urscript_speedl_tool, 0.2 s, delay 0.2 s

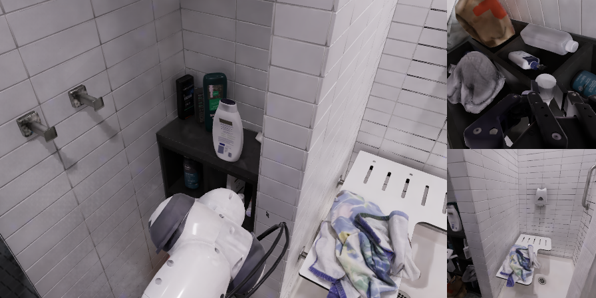R -91 1010 845, -17 79 59, -46 -60 66, 27. Camera 915, 0 63 78, 100 0 0

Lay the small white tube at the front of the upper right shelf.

speedl(in_tool([-0.001, -0.004, 0.004, 0.00, 0.01, -0.01]), a=5)
rq_move(255)
